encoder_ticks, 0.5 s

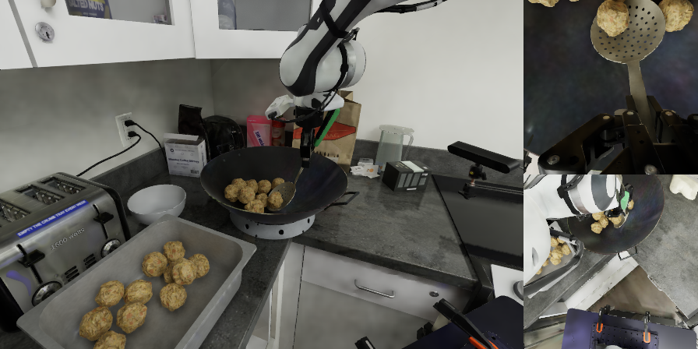R joints -3 15 -1 -119 -5 136 129, 593 -51 190, 4 -5 -100, 75 -65 6, 17. Camera 47 362 492, 80 -39 -46, -44 -90 1
2012,2219,2040,697,1988,3595,3520,17

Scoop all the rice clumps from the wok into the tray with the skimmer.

1919,2228,2087,667,2203,3631,3305,0
